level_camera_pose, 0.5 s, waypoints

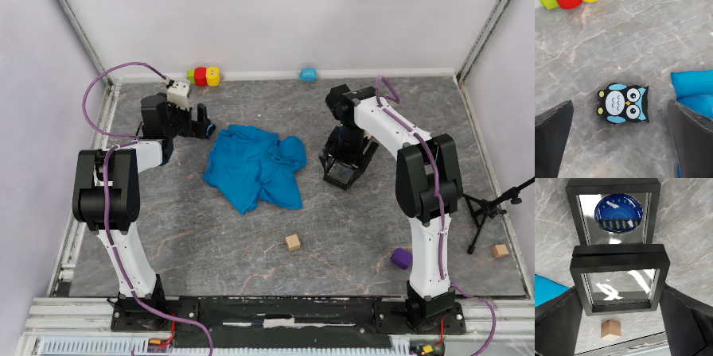R 164 890 517, 5 100 0, 85 -4 -52, 69. L -238 864 695, 32 39 86, 94 0 -35, 85. Camera 953, -3 87 49, 100 3 0
R541722379505600500585496448069 L441716424532539586594500465085

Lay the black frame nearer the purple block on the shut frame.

R541720382504600505585499447051
